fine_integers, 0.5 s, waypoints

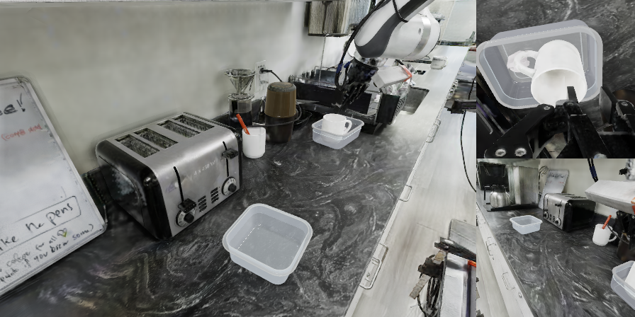R 565 -318 147, 31 -10 -94, 32 95 0, 30. Camera 321 519 447, 55 -66 -52, -78 -63 -3
56514,-31811,14677,4506,27709,-748,3043

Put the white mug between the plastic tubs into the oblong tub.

52137,-30200,16277,4720,27924,-715,3063
